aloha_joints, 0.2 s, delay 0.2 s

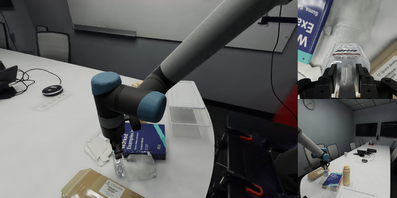R joints -180 -57 108 -141 -90 136, 578 129 136, 0 0 -100, -69 72 0, 25. Camera 351 392 597, 31 -77 -56, -92 -39 2
[-3.150, -0.998, 1.888, -2.459, -1.570, 2.373, 0.29]

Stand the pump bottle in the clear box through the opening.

[-3.161, -1.108, 1.874, -2.334, -1.570, 2.361, 0.00]
